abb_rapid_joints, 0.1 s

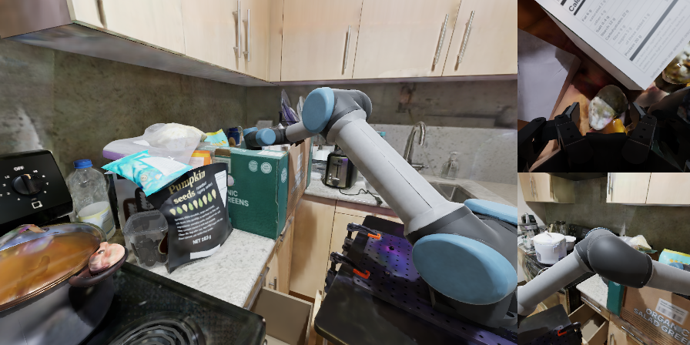R joints -208 -34 54 -96 -98 171, 720 -272 483, -26 -1 -97, 31 95 -10, 68. Camera 220 575 885, 50 -81 -31, -85 -53 1
MoveAbsJ [-208.2,-34.3,53.6,-96.1,-97.8,171.5], vmax, fine, tool0;
g_MoveTo 67.5;

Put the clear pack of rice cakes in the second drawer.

MoveAbsJ [-208.0,-34.0,53.9,-96.3,-97.7,171.6], vmax, fine, tool0;
g_MoveTo 67.6;
